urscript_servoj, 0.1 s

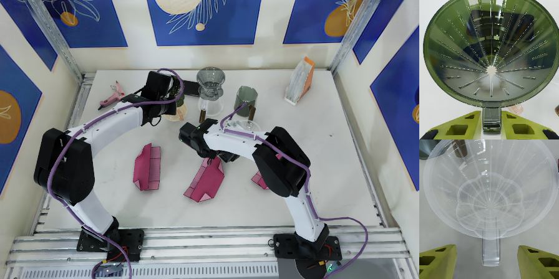R joints 52 124 91 -64 45 100, 331 -78 66, 50 -50 -71, -71 -71 0, 50. L joints -23 99 73 -22 -13 -13, 449 161 152, 70 -5 -72, -7 -100 0, 13. Camera -124 -14 851, 52 2 -86, 3 -100 -1
servoj([0.9143, 2.1570, 1.5959, -1.1214, 0.7812, 1.7498]) # right
rq_move(118) # right
servoj([-0.3935, 1.7234, 1.2777, -0.3773, -0.2315, -0.2193]) # left
rq_move(219) # left

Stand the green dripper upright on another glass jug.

servoj([0.9143, 2.1557, 1.5942, -1.1280, 0.7760, 1.7567]) # right
rq_move(116) # right
rq_move(255) # left
